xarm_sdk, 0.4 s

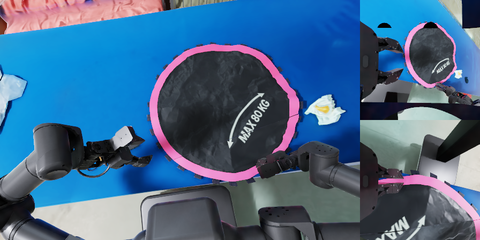R 201 -371 23, -4 20 -98, 97 23 0, 14. L 314 111 258, 18 -45 -88, -94 -35 -1, 59. Camera 151 -26 1076, 30 -1 -95, -13 -99 -3
right.set_servo_cartesian([201.4, -370.7, 23.5, 179.7, -12.1, 103.1])
right.set_gripper_position(111)
left.set_servo_cartesian([313.8, 111.0, 258.5, -179.5, -28.8, -69.8])
left.set_gripper_position(467)

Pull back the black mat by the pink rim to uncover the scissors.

right.set_servo_cartesian([196.2, -371.3, 22.5, 180.5, -11.9, 102.5])
right.set_gripper_position(0)
left.set_servo_cartesian([314.0, 111.0, 258.5, -179.5, -28.8, -69.7])
left.set_gripper_position(473)
